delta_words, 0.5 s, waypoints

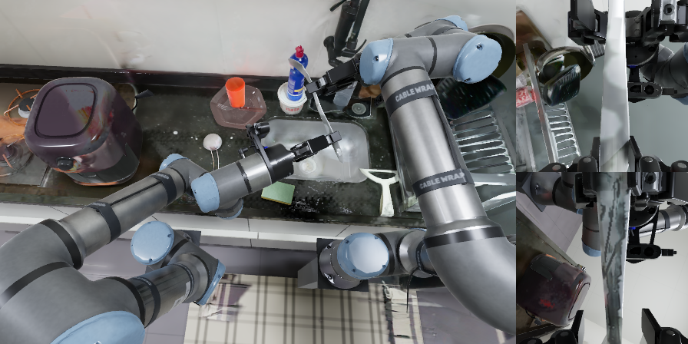R 117 520 429, -93 26 -26, -13 -89 -43, 54. L 166 561 331, 91 -2 42, 13 -94 -32, 27. Camera 1005, 0 91 41, 100 0 0

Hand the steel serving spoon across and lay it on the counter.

R right 65 up 19 away 18 tipaway 0 open 1 L right 0 tipaway 0 close 26
